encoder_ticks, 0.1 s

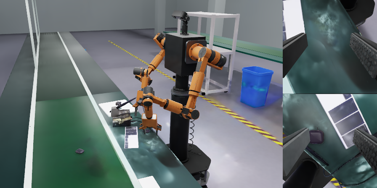R joints 139 -108 -134 -76 22 105 12, 373 81 116, 21 19 -96, 67 -74 0, 65. L joints -114 -74 94 -93 -55 124 94, 406 376 142, -26 -48 -84, -88 47 0, 65. Camera 938 1681 912, -32 -88 -34, -94 34 0
3624,824,528,1182,2293,3242,2187,65,747,1206,3115,993,1420,3458,3120,65

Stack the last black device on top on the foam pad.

3595,812,457,1232,2291,3167,2234,67,742,1204,3118,999,1420,3459,3118,67
